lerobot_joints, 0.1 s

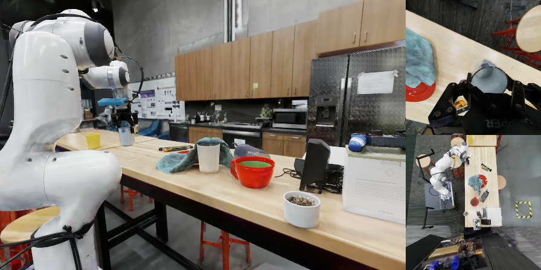R joints 47 7 -9 -98 0 107 25, 481 373 158, 2 1 -100, -23 97 0, 74. Camera -186 -469 288, 85 50 -16, 50 -87 -4
{"j1.pos": 47.3, "j2.pos": 7.1, "j3.pos": -9.5, "j4.pos": -98.0, "j5.pos": -0.2, "j6.pos": 106.9, "j7.pos": 24.6, "grip.pos": 84}

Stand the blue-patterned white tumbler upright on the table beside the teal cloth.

{"j1.pos": 44.8, "j2.pos": -4.7, "j3.pos": -12.3, "j4.pos": -110.0, "j5.pos": -2.0, "j6.pos": 106.2, "j7.pos": 23.8, "grip.pos": 38}
